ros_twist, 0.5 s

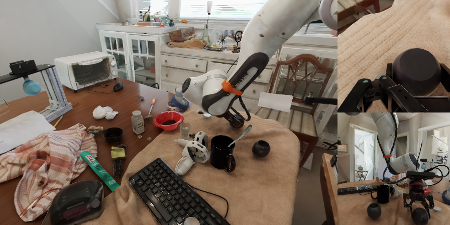R 473 -235 30, -56 -55 -62, -70 71 0, 67. Camera 382 544 503, 45 -73 -51, -85 -52 0

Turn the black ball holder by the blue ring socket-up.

twist: {linear: {x: 0.000, y: -0.001, z: 0.035}, angular: {x: 0.58, y: -0.25, z: 0.17}}
gripper: {position: 0.028}
